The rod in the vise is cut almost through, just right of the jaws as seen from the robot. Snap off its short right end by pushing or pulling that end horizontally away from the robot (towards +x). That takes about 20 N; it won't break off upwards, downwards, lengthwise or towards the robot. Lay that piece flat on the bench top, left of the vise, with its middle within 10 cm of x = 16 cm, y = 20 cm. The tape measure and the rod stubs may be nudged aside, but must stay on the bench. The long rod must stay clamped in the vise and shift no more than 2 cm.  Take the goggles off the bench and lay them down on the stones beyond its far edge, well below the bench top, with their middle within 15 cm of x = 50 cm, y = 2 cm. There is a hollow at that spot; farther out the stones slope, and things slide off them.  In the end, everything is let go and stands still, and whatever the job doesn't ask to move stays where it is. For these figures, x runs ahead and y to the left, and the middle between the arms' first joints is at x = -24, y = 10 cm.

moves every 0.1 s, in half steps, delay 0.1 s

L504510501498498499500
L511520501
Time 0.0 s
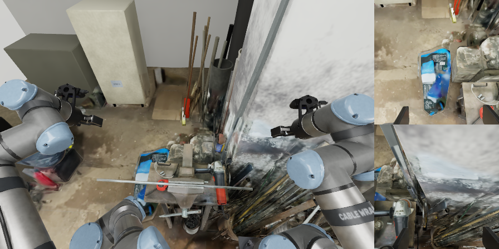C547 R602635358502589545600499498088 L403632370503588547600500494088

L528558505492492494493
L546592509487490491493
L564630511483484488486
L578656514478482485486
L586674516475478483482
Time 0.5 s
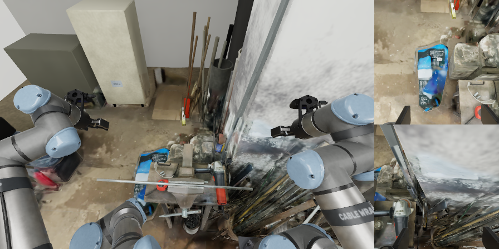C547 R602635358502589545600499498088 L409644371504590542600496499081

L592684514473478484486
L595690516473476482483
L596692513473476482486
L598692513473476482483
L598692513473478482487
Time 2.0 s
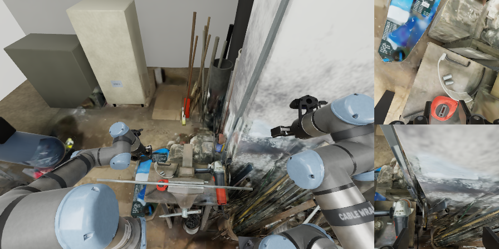C547 R602635358502589545600499498088 L445717378519598511591478534037

L506512501
L504506499
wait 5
L503518503
L504536507
L509584512500498500500
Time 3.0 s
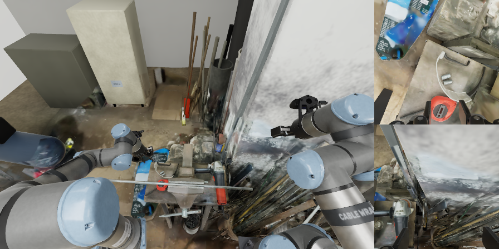C547 R602635358502589545600499498088 L446719378520597511591478535037

L513624518500496500500
L516660523
L518684524500494500500
L520682524
L522674521
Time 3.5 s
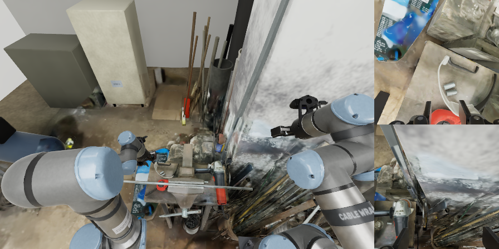C547 R602635358502589545600499498088 L449740381520597511590477536037

L520646516
L517620512
L515592509
L513574509
L508550506
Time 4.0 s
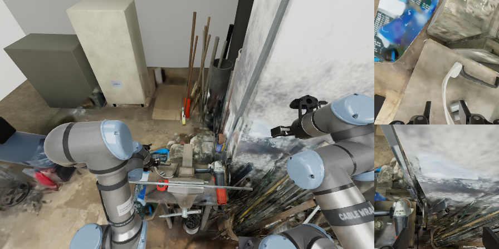C547 R602635358502589545600499498088 L451760383520597511590477537037

L505532505
L501516504
L501508504
L499504502
hold
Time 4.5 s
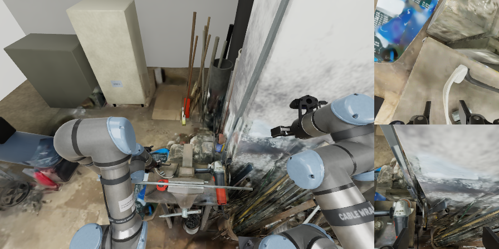C547 R602635358502589545600499498088 L452764384520597511590477537037

hold
hold
hold
L500498500500500500463
L500498500500500500463
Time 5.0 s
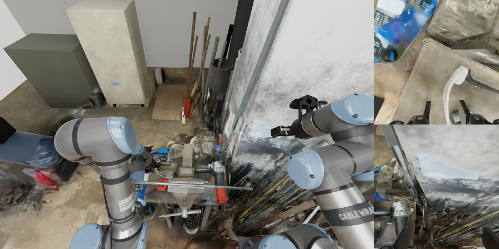C547 R602635358502589545600499498088 L452764384520597511590477537037

L500498500500500500463
hold
L500498500500500500471
L500498500500500500486
hold
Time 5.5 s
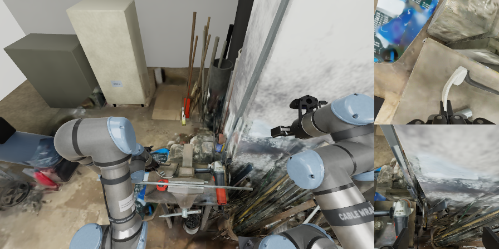C547 R602635358502589545600499498088 L452764384520597511590478537003

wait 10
L497488503
L493476506
L487448514
L480422519
L479410522
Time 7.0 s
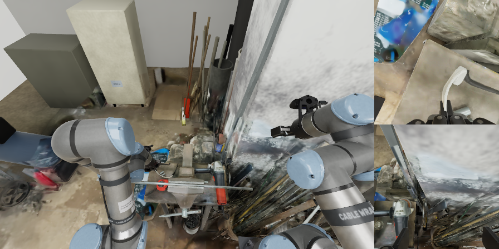C547 R602635358502589545600499498088 L451760385520597511590478537003

L477406522
L482420519
L485434516
L490456511
L494472508
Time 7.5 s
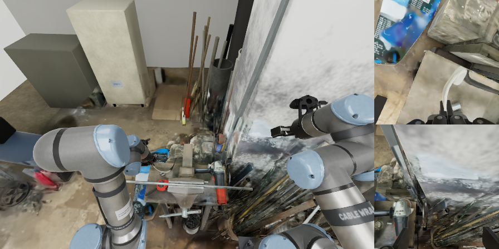C547 R602635358502589545600499498088 L448748387520597511590478537003

L495484505
L497492503
L499496502
hold
hold
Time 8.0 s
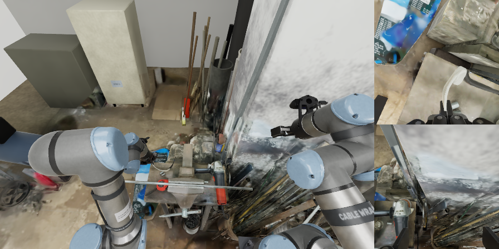C547 R602635358502589545600499498088 L448746388520597511590477537003

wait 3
L499500515500502500498
L499502529500504500498
L498506575500512498498
L497510612499518496498
L496514653499524496498
L497516680499528494498
L503522697499530494498
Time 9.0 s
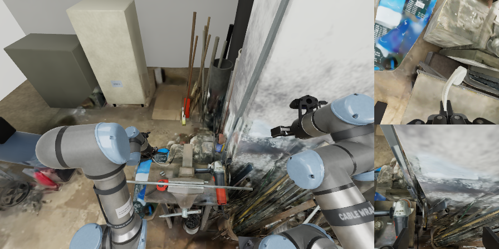C547 R602635358502589545600499498088 L447747403522597510592476530003

L509528706499532494498
L524538706500534492498
L538548703500536492498
L559562691500540492498
L579574680500542490498
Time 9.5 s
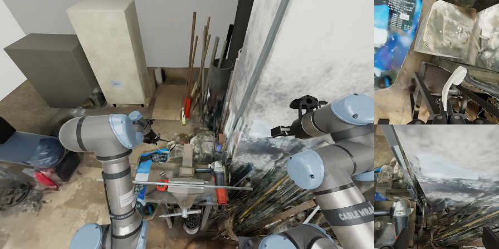C547 R602635358502589545600499498088 L450751434527596506595473514003

L606590655500544490498
L628602633500544490498
L648614600498544490498
L662622571498544492498
L672626544498540492498
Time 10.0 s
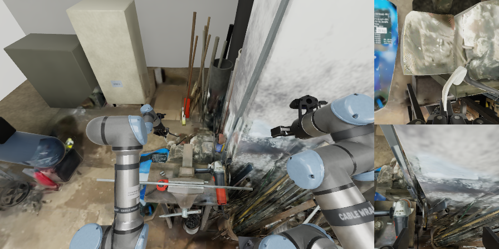C547 R602635358502589545600499498088 L467765456532595499594468492003

L677628524498538492498
L680630511500536492498
L682632505500534492498
L675640500501532494498
L668650496499532494498
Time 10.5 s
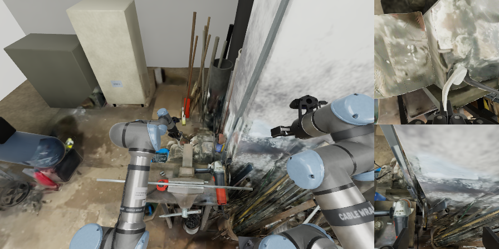C547 R602635358502589545600499498088 L493784460535593492590464475003

L638666491499526496498
L612680487499518496498
L577674485500512498498
L550664484500506498497
L530634487
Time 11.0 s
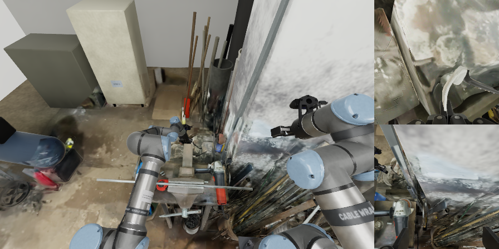C547 R602635358502589545600499498088 L510808459536593488586462465003

L518606487
L510580489
L506562492
L504544493
L505530495
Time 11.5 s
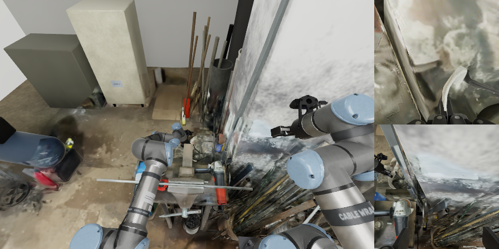C547 R602635358502589545600499498088 L512821458536592488586462465003

L503520495
L503512495
L503508495
L503508495
L503506495
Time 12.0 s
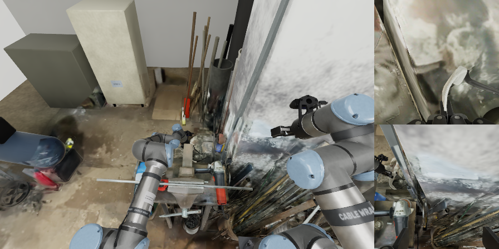C547 R602635358502589545600499498088 L512823458536592488586462465003

L501504496
hold
hold
hold
hold
hold
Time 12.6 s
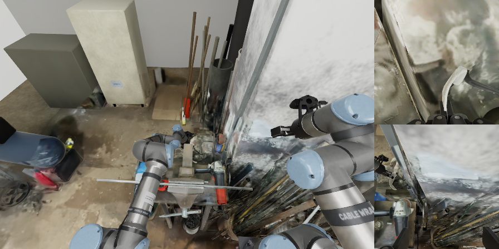C547 R602635358502589545600499498088 L513823458536592488585462465003

hold
L500498502500500500524
L501496504500500500524
L501496504500500500524
L501496504500500500524
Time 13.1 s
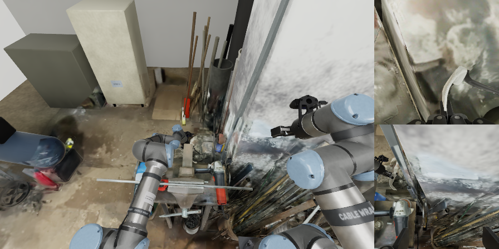C547 R602635358502589545600499498088 L513823457536592488586462465009

L493480506500500500518
L487464505
L471422509
L456386513
L451350510500496502500
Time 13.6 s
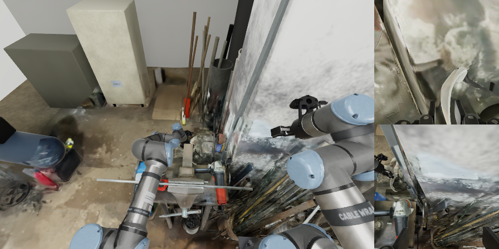C547 R602635358502589545600499498088 L511818458536592488585462465027

L450326506499492502500
L458312498498482507500
L467302490496470509500
L476298479497462511500
L485296473495458514500
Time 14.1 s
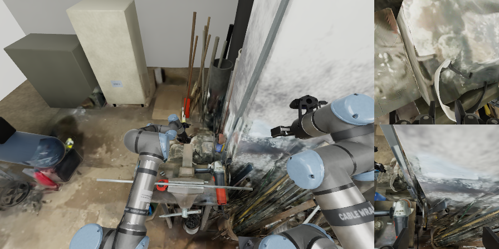C547 R602635358502589545600499498088 L505790459535593490589464473027

L490296467495454514500
L497296464495454514500
L499300463495454514500
L499304463495454514500
L500326467497460511500
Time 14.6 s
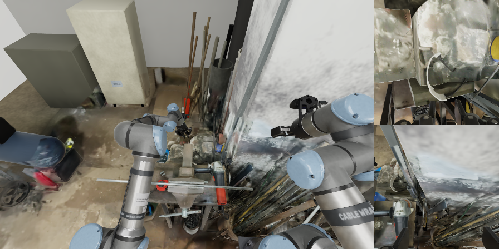C547 R602635358502589545600499498088 L504760455530595495595470495027

L501348469496464509500
L500386475498474507500
L500418482498480507500
L499450488499488504500
L500472492499494502500
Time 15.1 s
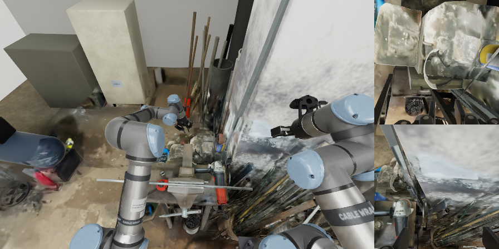C547 R602635358502589545600499498088 L504741451526597498596474511027

L501486496
L499494496
hold
hold
hold
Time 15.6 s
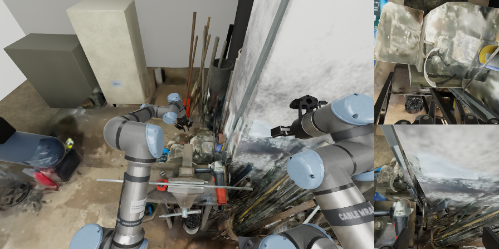C547 R602635358502589545600499498088 L504739451526597498596475512027

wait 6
L508490490500494502500
L515482478500490502500
L533454442499476504500
L550430411497464505500
L565408381494454508500
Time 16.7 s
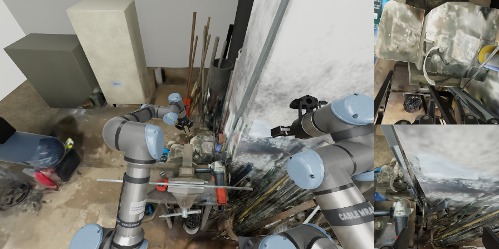C547 R602635358502589545600499498088 L506736446525597499595476518027

L577394362494446508500
L584390346492440510500
L589392336492438510500
L592400329492436510500
L595406324492436510500
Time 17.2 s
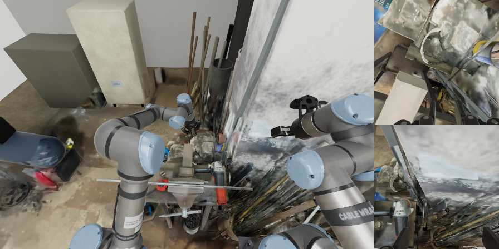C547 R602635358502589545600499498088 L518720425520598502587482546027

L598418319492434510500
L599428315492434510500
L602442312492434510505
L603452308493434512505
L603464308493436512505
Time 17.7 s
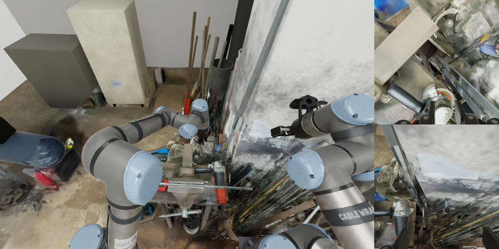C547 R602635358502589545600499498088 L533708398513599504567488573027

L605474305493436512505
L605482305492436510500
L604488303492436510500
L606494303492438510500
L606500303492440510500
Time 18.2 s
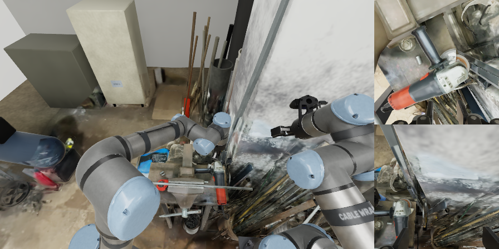C547 R602635358502589545600499498088 L549705369506600503540495592032

L599512317494442510500
L590524332494446510500
L570534367494454508500
L553536396496460507500
L535528434497472505500
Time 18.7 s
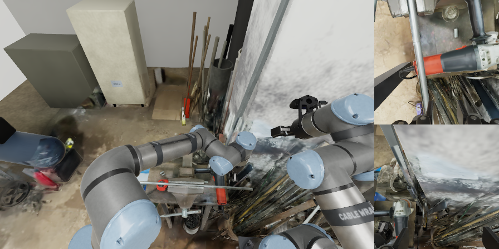C547 R602635358502589545600499498088 L563707344501600501513499599032

L521520460497482503500
L511514479499490502500
L506508490
L503506495
L503504497
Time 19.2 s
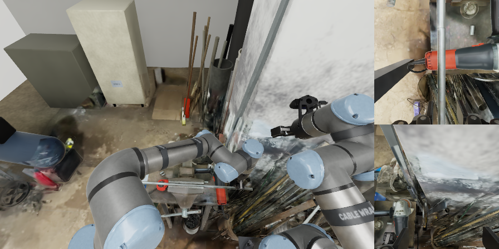C547 R602635358502589545600499498088 L565710339500600500505500600032

L501504498
hold
hold
hold
hold
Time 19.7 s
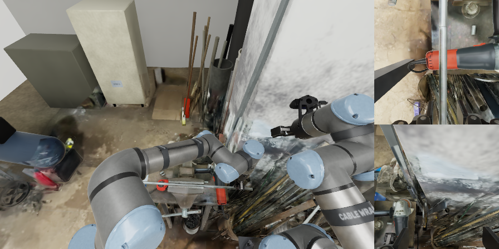C547 R602635358502589545600499498088 L565710339500600500505500600032

hold
L498518500
L498536500
L498554500
L498568499
L498570499
L498570500
L498562500
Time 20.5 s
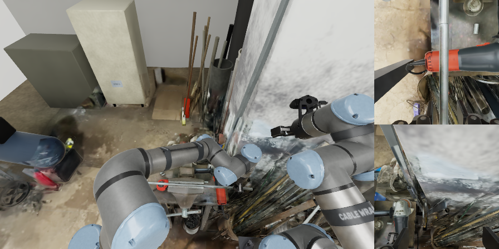C547 R602635358502589545600499498088 L565719339500600500505500600032

L498558500
L498542500
L498528500
L498516500
L498508500
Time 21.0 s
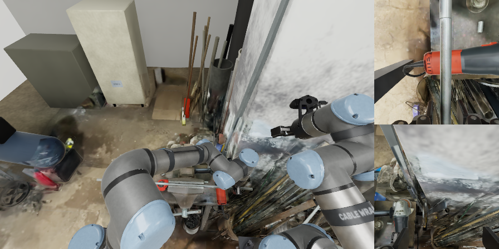C547 R602635358502589545600499498088 L565725339500600500505500600032

hold
hold
hold
hold
hold
L500498500500500500468
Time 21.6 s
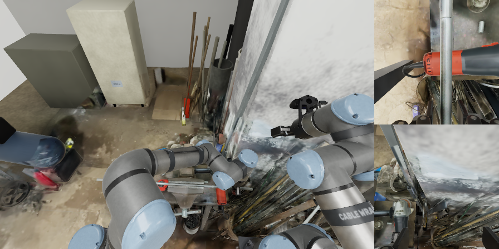C547 R602635358502589545600499498088 L565726339500600500505500600032

L500498500500500500468
L502498500500500500468
hold
L502498500500500500476
L502498500500500500486
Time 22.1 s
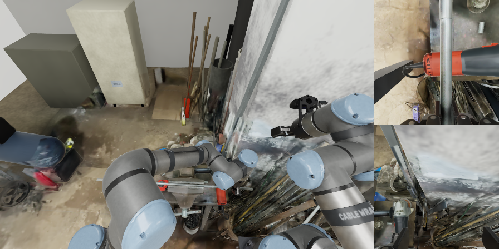C547 R602635358502589545600499498088 L565726339499600500505500600014

L502498500500500500486
L502498500500500500486
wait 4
L502498501
L503496503
L501496506
L502494510
L503494512
L504494516
L504494517
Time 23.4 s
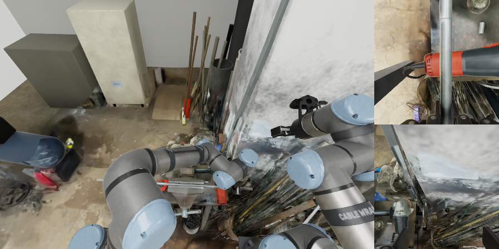C547 R602635358502589545600499498088 L565726339499600499505501600014

L505492519
L506492523
L506492525
L509492527
L509492529
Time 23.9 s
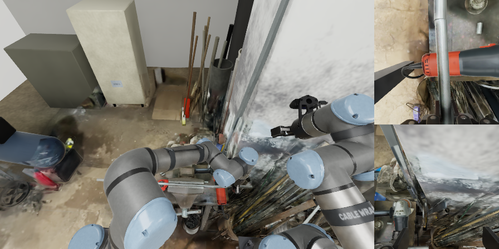C547 R602635358502589545600499498088 L565726341499600499505502600015

L512492532
L506500525
L505502521
L503502514
L502502508
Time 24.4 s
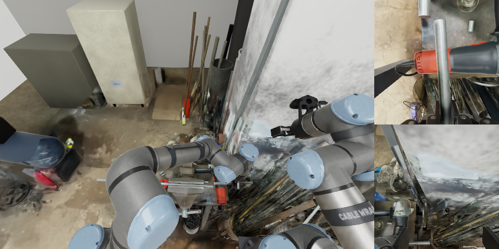C547 R602635358502589545600499498088 L566724345500600500505500600015

L501502504
hold
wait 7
L492494516
L485486532
L461472569
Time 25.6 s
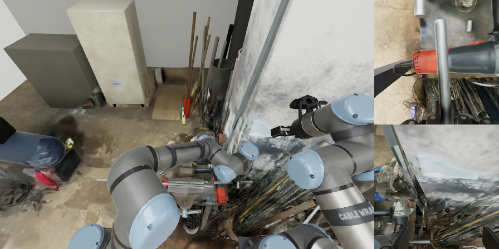C547 R602635358502589545600499498088 L566725346499600499505501600015

L438458602500498500490
L406450622500496498490
L382448632500494498490
L353456623500494498490
L333464609500494500490
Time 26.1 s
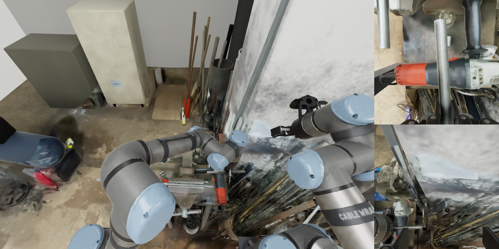C547 R602635358502589545600499498088 L554719363500600499503501600015

L316476589500494500490
L306486572500494500490
L298494558500494500490
L294498551500494500490
L293502545502494500490
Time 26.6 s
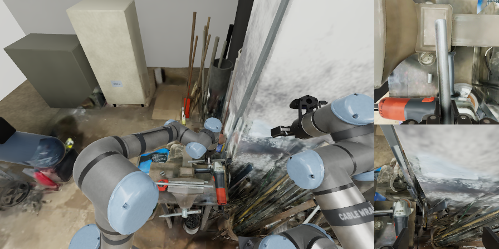C547 R602635358502589545600499498088 L526716375500600499500501600015

L292502541502494500490
L292504541502494500490
L291506539500494500490
L293516538500494500490
L293526538500494500490
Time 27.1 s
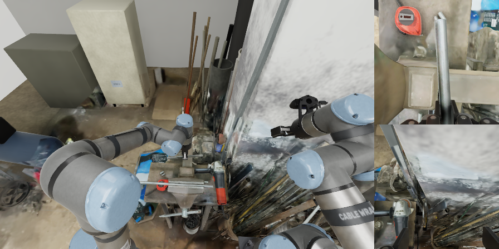C547 R602635358502589545600499498088 L494717382500600500497500600015

L305556538500494500490
L317582537500494500490
L359622529
L396654521
L441680512
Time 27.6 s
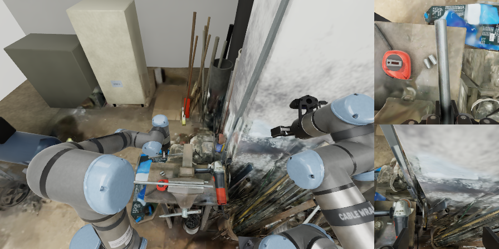C547 R602635358502589545600499498088 L468729388500600500494500600015

L473692507
L494682501
L504668499
L510632498
L513602495
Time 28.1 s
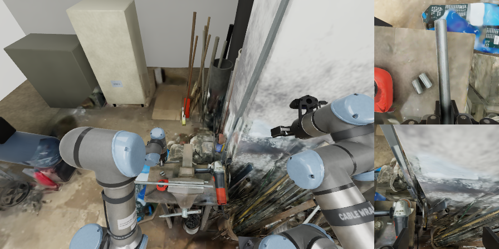C547 R602635358502589545600499498088 L465755390500600500494500600015

L517576494
L518556491
L518546491
L521538493
L515526494
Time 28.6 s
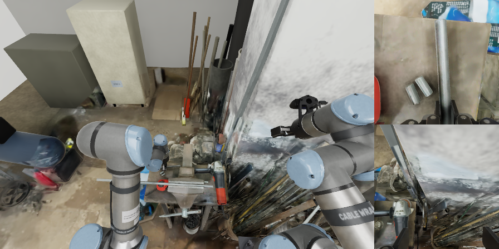C547 R602635358502589545600499498088 L467765389500600500494500600015

L511516495
L507510496
L504504499
L504502499
hold
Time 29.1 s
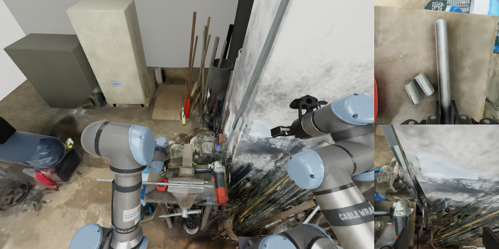C547 R602635358502589545600499498088 L468768388500600500494500600015

hold
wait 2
L500500500500500500514
L498498500500500500514
L498498500500500500514
L498498500500500500514
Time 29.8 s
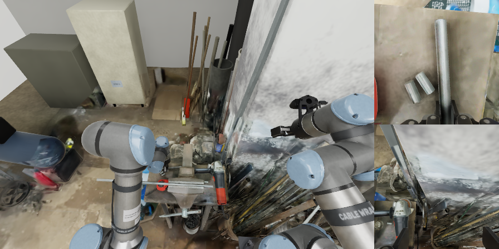C547 R602635358502589545600499498088 L469768388500600500494500600015

L500478500500500500514
L500458500
L500410500
L500368502
L499332506
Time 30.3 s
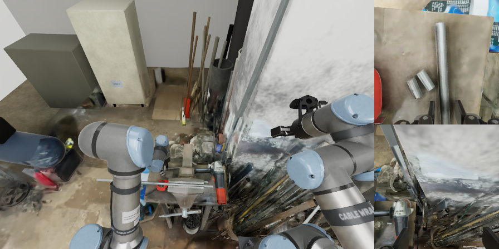C547 R602635358502589545600499498088 L469761388500600499494501600029

L501306512
L501294520
L500288527
L501304529
L501320529
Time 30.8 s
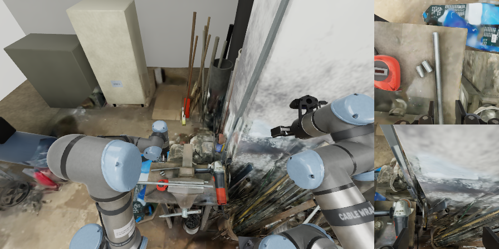C547 R602635358502589545600499498088 L469732391500600499494501600029

L499358523
L498390519
L499428513
L500458508
L499478504
